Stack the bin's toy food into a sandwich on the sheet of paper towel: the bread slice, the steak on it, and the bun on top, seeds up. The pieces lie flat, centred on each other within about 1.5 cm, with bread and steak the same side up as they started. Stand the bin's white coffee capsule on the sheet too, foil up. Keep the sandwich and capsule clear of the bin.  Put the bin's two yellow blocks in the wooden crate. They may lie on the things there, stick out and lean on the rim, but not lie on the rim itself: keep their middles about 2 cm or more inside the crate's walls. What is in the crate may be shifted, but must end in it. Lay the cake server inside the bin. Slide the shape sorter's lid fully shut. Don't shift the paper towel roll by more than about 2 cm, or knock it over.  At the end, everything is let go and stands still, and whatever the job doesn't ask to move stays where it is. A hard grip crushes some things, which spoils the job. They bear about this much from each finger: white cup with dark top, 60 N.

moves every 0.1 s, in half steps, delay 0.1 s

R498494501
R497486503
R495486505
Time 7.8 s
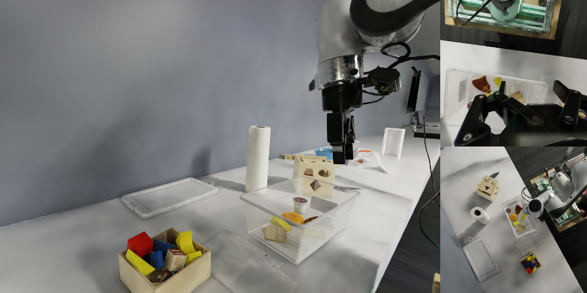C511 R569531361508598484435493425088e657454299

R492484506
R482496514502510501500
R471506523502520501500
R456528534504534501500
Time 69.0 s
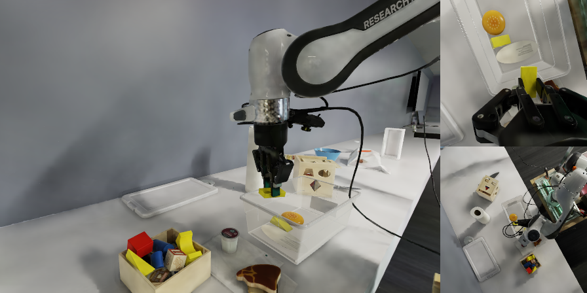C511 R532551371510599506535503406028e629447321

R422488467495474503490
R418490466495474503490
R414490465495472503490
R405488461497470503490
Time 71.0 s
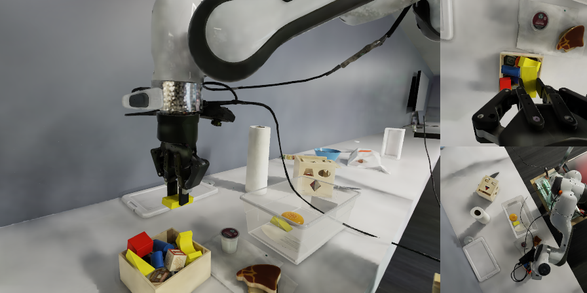C511 R479548348497600506581506442028e598455332

R458540487499480504490
R465536491499486504490
R472532495499490504490
R476526496501492502490
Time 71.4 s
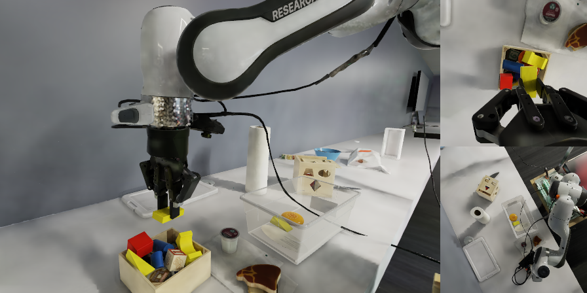C511 R475554346497600505585505447028e594457334

R480522497501494502490
R481520495501494502490
R481520495501496504490
R480520497
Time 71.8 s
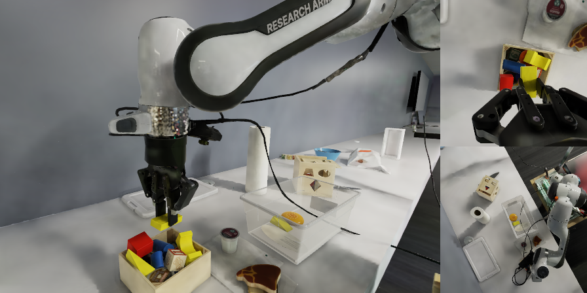C511 R475557346497600505585505448028e592458335

R482518497
R486514496
R488508497
R488504497
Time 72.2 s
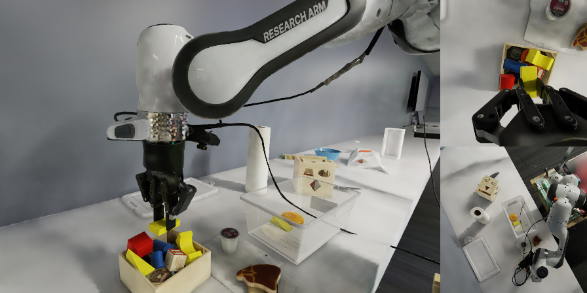C511 R474560346497600505585505448028e591459335

R488502497
R490502497
R492502498
R494504498
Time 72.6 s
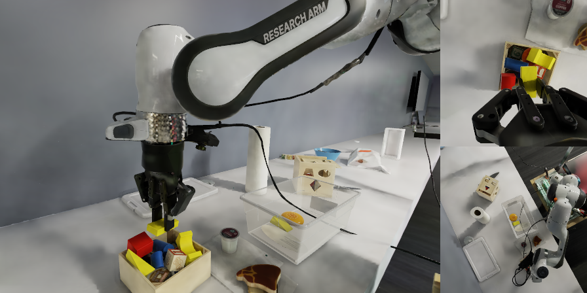C511 R473560345495600505586506449028e591459335

hold
hold
hold
hold
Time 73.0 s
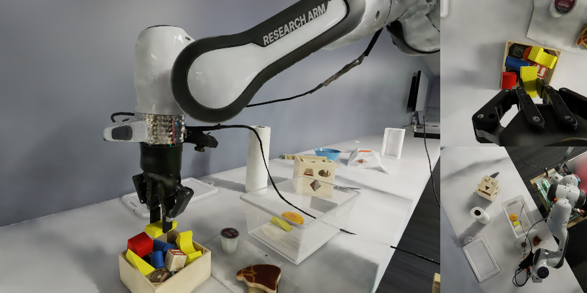C511 R472560345495600505586507450028e590459335

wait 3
R499514502
R499526504
R498536506
R499534504
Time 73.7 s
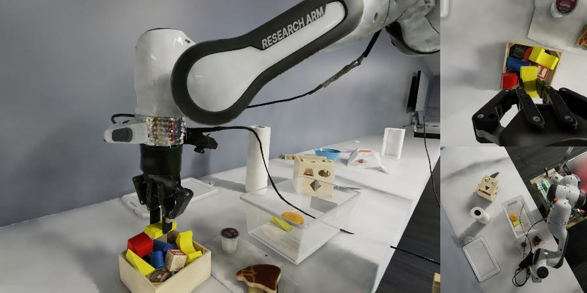C511 R472562346495600505586507449028e590460335

R499532502
R502526501
R502522501
R502520501
